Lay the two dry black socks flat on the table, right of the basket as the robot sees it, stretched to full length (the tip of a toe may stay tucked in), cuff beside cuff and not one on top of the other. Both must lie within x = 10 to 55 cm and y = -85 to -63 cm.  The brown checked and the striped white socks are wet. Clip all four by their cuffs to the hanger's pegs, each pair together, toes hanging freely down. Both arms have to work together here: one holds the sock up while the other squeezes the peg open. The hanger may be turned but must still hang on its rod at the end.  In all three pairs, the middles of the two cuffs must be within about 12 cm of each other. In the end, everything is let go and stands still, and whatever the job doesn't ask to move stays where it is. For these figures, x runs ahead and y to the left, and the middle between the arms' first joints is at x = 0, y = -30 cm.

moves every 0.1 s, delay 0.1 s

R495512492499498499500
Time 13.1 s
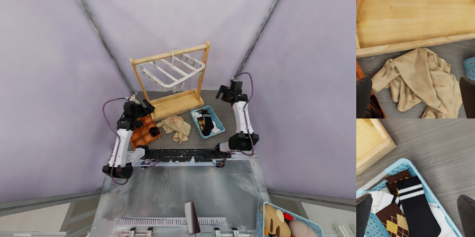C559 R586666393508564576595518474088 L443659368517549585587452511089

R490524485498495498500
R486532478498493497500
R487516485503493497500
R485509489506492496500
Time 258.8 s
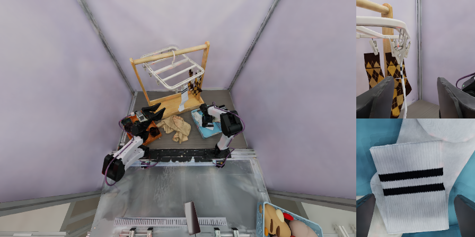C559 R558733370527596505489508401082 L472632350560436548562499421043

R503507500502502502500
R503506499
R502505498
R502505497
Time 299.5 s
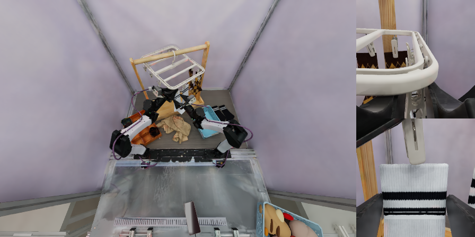C559 R494646385442456569577500564065 L495622379568451555562498421018

R502479498503500503500
R503478497503500504500
R503477497503500504500
R503478497504500504500
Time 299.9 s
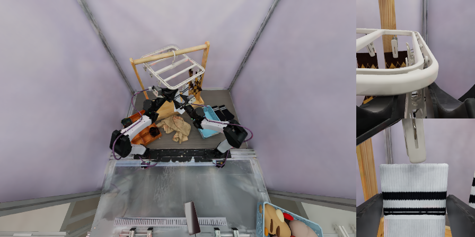C559 R494645385442456569577500564065 L495622379568451555562498421018

R503483497503500503500
R503486497503500503500
R503486497503500503500
R503487497503500503500
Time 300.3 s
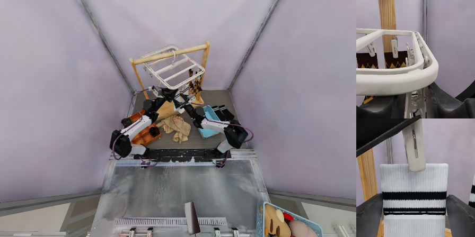C559 R494644385442456569577500564065 L495622379568451555562498421018

R503487497503500503500
R503487497503500504500
R503487497503500504500
R503488497503500503500
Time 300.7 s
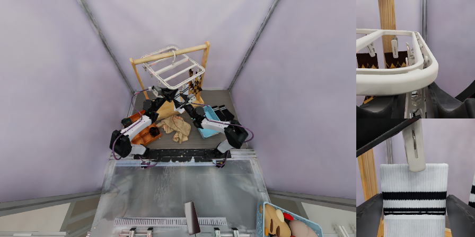C559 R494644385442456569577500564065 L495622379568451555562498421018

R500500500500500500500
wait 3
R501500499501500501500
R501500498
R502500497502500502500
R503500497502500503500
R503499496502500503500
R503498496502500503500
R503496496503500503500
R503494496502500503500
R503492496502500503500
R503490496502500503500
R503490496503500503500
R503490496503500503500
R503490496503500503500
R503490496502500503500
R503490496502500503500
R503490496502500503500
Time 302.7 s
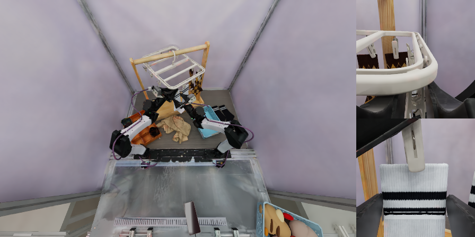C559 R494643384442456569577500564065 L495621378568450554561498421018

R503491496502500502500 L500502501
R503492497502500502500 L500503502
R503494498 L500504503
R502496499 L500505503
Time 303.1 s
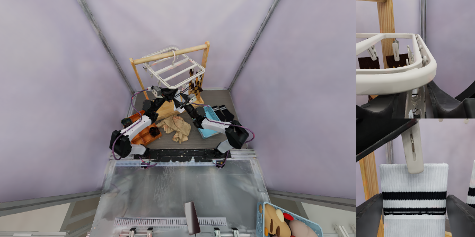C559 R496637382445450567577501564065 L495620378568450553561500421017

R496513504498500497500 L501504503
R496513505497500497500 L501505503
R496513505498500497500 L500505503
R496513504498500497500 L500505503
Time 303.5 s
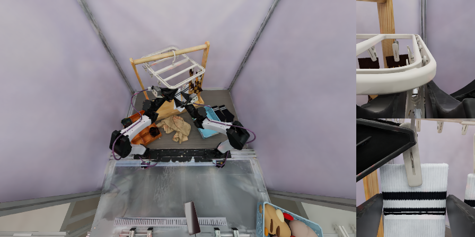C559 R496637382445450567577501564065 L495620378568450553561500421017

R496513504498500497500 L500504503
R496512504498500497500 L500504502
R497511504498500497500 L500503502
R497510503498500497500 L501503501
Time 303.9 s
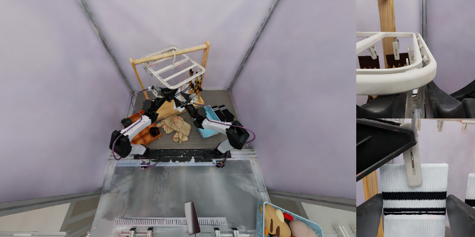C559 R496638383445450567577501564065 L495621378568450554562499421017

R498510503498500497500 L501502501
R498509503498500498500 L501502501
R498509503498500498500
R498508502498500498500
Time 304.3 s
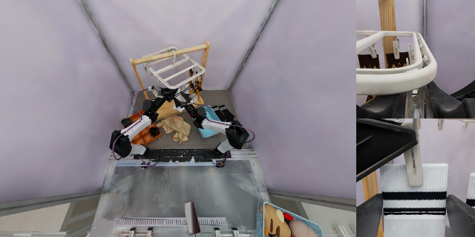C559 R495639383445450567577501564065 L495621379568451554562499421017

R499507501
R499506501
R499506501 L500498499
R499506501 L500499499500501500526
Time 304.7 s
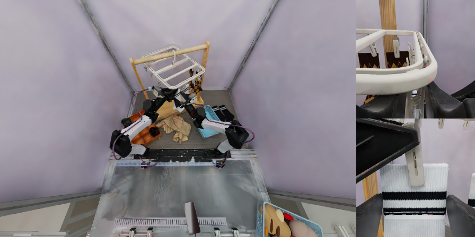C559 R495639383445451567577501564065 L495622379568451555562499422017

R499506501 L500499499500501500526
R499505501 L499496498502500499520
R499503500 L496481493507500497500
L496479492508500497500
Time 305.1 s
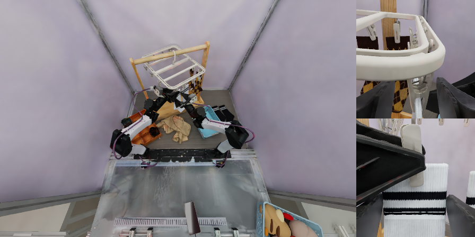C559 R495640384444452568577500564065 L496627381570458558562494421042

L496479492508500497500
L496480492508500497500
L495480493508499497500
L494481495507499497500
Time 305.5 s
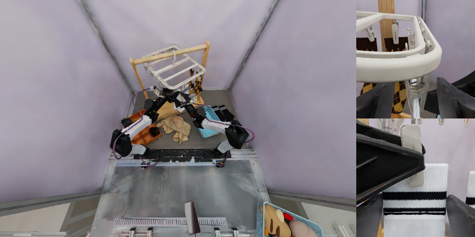C559 R495640384444452568577500564065 L496626380570457556561495421042

L494484496505499497500
L494487497504499498500
L490491494503499498500
L485493491503499498500
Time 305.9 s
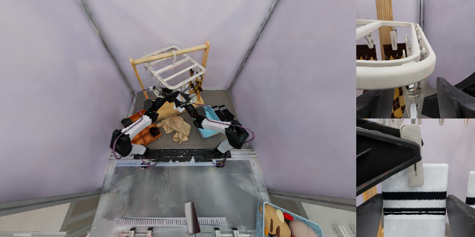C559 R495640384444452568577500564065 L496624379570454554560497420042

L477497485502498498500
L472501481
L470507475503499495500
L471509474504500493500
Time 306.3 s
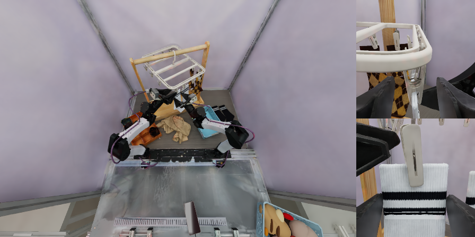C559 R495640384444452568577501564065 L489624374569451554561499421042

L475511476505501492500
L484505485504501493500
L486500486504500493500
L487499487504500493500
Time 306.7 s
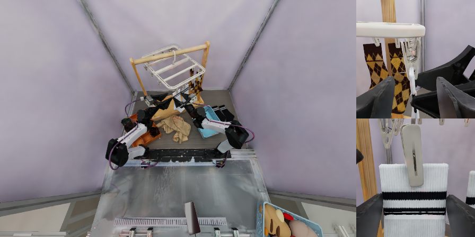C559 R495640384444452568577501564065 L483628368566446551561500421042

L485502487503500494500
L485501489503499494500
L488501492502499495500
L490502492501500496500
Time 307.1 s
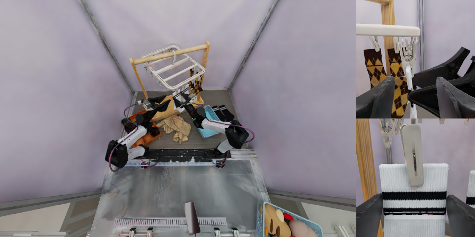C559 R495640384444452568577501564065 L480629364564441549561500421042

L490503494500500496500
L490504495500499496500
L491504495500500496500
L493504498499500497500
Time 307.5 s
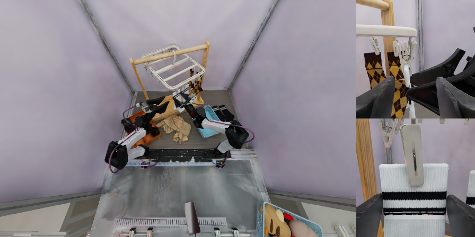C559 R495640384444452568577501564065 L478630361563438547560501420042

L494503500
L496502501
L497503502
L497504503
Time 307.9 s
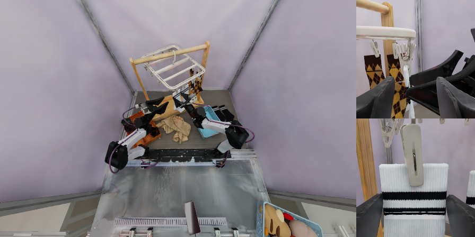C559 R495640384444452568577501564065 L477630361562437546560501420042

L497504503
L498504503
L498503502
L499502502
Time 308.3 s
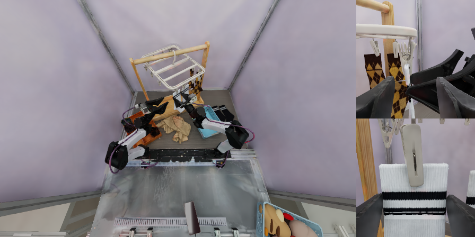C559 R495640384444452568577501564065 L477630361562437547560499420042

L499502502
L499501503
L499501502
L500501503
L500501502
hold
